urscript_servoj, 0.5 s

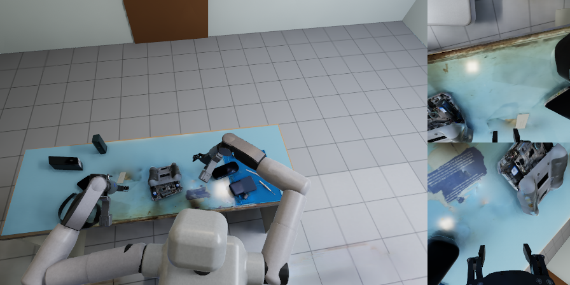R joints 99 21 -107 -76 12 -21 51, 484 67 100, 10 48 -87, 28 83 49, 62. L joints -95 106 90 -121 42 -67 -52, 316 418 106, 34 2 -94, -4 100 0, 26. Camera -99 -23 1244, 53 2 -85, 8 -100 2
servoj([1.7347, 0.3603, -1.8656, -1.3246, 0.2140, -0.3703, 0.8922]) # right
rq_move(29) # right
servoj([-1.6568, 1.8444, 1.5782, -2.1091, 0.7293, -1.1730, -0.9020]) # left
rq_move(160) # left

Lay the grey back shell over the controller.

servoj([1.5995, 0.1535, -1.7879, -1.0786, -0.0388, -0.7687, 0.7087]) # right
rq_move(27) # right
servoj([-1.6563, 1.8461, 1.5785, -2.1099, 0.7308, -1.1735, -0.9023]) # left
rq_move(165) # left
